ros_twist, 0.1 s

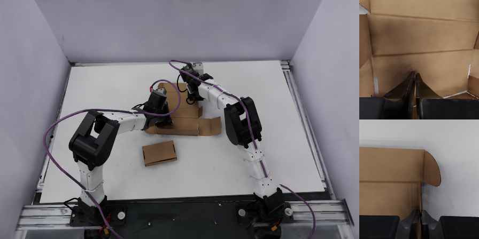R 516 -85 31, 57 -13 -81, -6 -99 11, 1. L 397 42 20, 56 -35 -75, -4 -92 39, 0. Camera -176 -4 969, 52 0 -85, -2 -100 -1

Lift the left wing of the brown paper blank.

right_twist: {linear: {x: -0.009, y: -0.001, z: 0.022}, angular: {x: -0.01, y: -0.11, z: 0.00}}
right_gripper: {position: 0.000}
left_twist: {linear: {x: 0.000, y: 0.000, z: 0.000}, angular: {x: 0.00, y: 0.00, z: 0.00}}
left_gripper: {position: 0.000}
